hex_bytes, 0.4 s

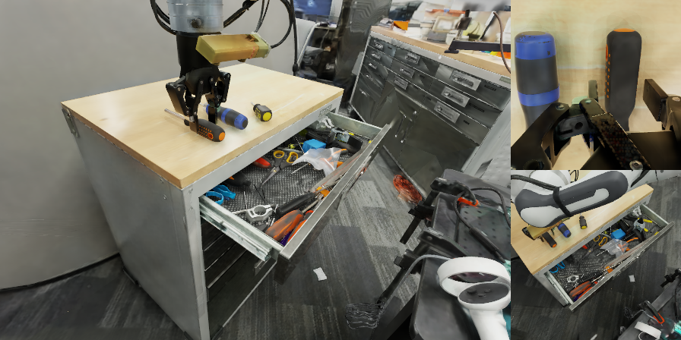R -92 226 476, 1 100 1, -62 1 -79, 44. Camera 253, 4 58 81, 100 -7 0

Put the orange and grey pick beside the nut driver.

A5782A76E852868B8E8BF
